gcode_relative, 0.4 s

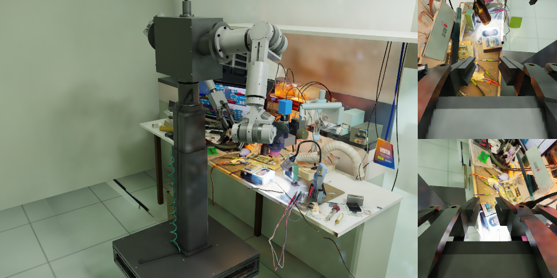R 297 -123 228, 39 59 -71, 92 -15 37, 29. L 406 125 258, 9 -60 -80, -99 -10 -4, 43. Base. Camera -893 -1448 907, 55 76 -34, 81 -59 0

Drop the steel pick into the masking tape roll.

T1 G91 G1 X0.0 Y0.0 Z0.0 A0.0 B0.0 C0.0 S30.3
T2 G91 G1 X1.9 Y-3.4 Z-78.8 A9.3 B-0.1 C-5.7 S44.3
